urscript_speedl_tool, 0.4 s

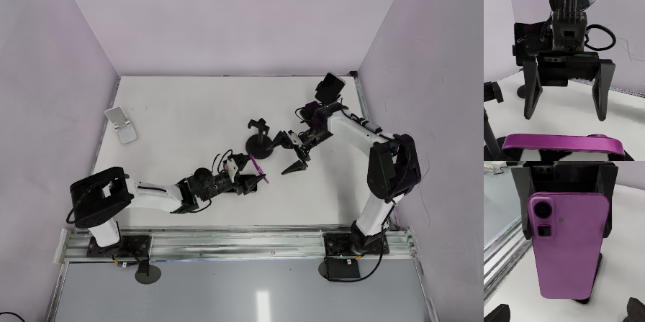R 108 773 392, -82 43 -39, -44 -2 90, 95. L 35 751 358, 88 3 47, 47 3 -88, 72. Camera 948, -1 89 45, 100 1 0

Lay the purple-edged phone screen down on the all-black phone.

speedl(in_tool([-0.001, 0.002, 0.007, 0.00, 0.00, 0.00]), a=5) # right
rq_move(0) # right
speedl(in_tool([0.001, 0.000, 0.000, 0.00, 0.00, 0.00]), a=5) # left
rq_move(172) # left
